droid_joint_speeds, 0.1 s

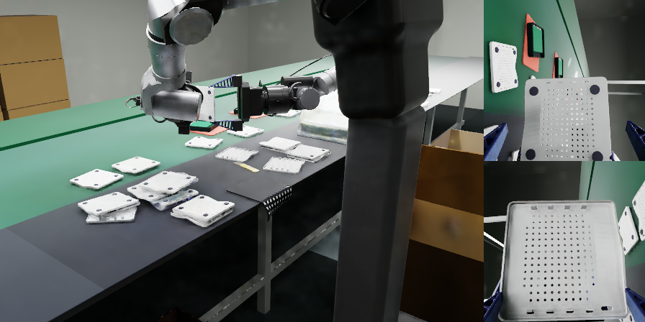R joints -37 -35 68 -82 -51 -27 -5, 426 75 169, 63 78 1, -5 5 -100, 100. L joints -58 71 -98 -90 63 -41 -4, 455 144 183, 64 -74 -20, 7 -20 98, 102. Camera -445 1022 454, 59 -73 -34, -78 -63 0

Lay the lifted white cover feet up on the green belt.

[0.05, 0.02, -0.09, -0.06, -0.10, 0.11, -0.13, 0.14, 0.04, -0.09, 0.11, -0.11, 0.14, 0.16, 0.20, 0.00]
